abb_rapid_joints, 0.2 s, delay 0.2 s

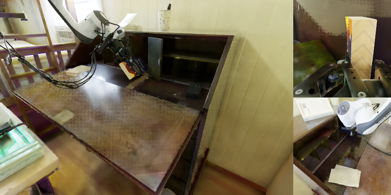R joints 27 34 -31 -110 -40 137 26, 631 -141 65, 6 -66 -74, -8 74 -67, 28. Camera -6 -693 294, 73 50 -47, 56 -83 0
MoveAbsJ [26.5,33.8,-30.5,-109.9,-39.5,136.8,26.4], vmax, fine, tool0;
g_MoveTo 28.1;

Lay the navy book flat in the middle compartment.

MoveAbsJ [26.7,34.2,-30.3,-109.8,-39.5,136.8,26.9], vmax, fine, tool0;
g_MoveTo 43.0;
